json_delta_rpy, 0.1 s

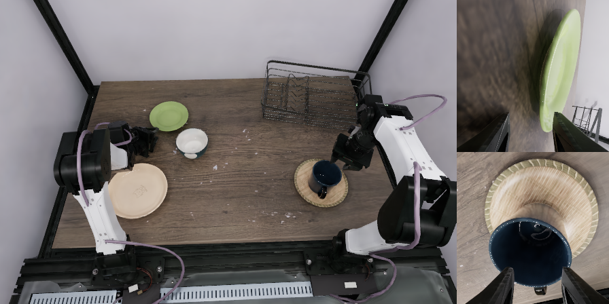R 254 -327 141, 8 12 -99, -49 -86 -14, 35. L 474 270 23, 78 -42 -47, 42 -21 88, 31. Camera -152 34 860, 54 -3 -84, -5 -100 1

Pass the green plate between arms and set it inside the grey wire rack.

{"right": {"position": {"x": 2.4, "y": 9.0, "z": 3.1}, "rotation": {"roll": 1.8, "pitch": -1.3, "yaw": -0.3}, "grip": 0.46}, "left": {"position": {"x": 3.6, "y": -1.7, "z": 0.0}, "rotation": {"roll": 0.1, "pitch": 0.1, "yaw": 0.1}}}
